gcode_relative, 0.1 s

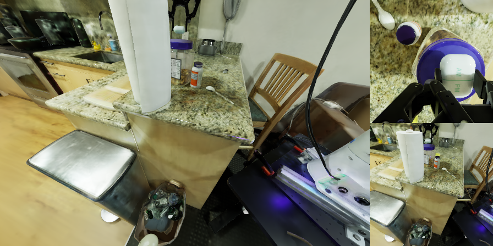R 620 320 215, 0 2 -100, 45 89 2, 45. Camera 96 574 240, 64 -38 -66, -46 -88 6

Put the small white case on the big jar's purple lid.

G91 G1 X0.1 Y0.0 Z-0.8 A0.0 B0.0 C0.0 S4.8
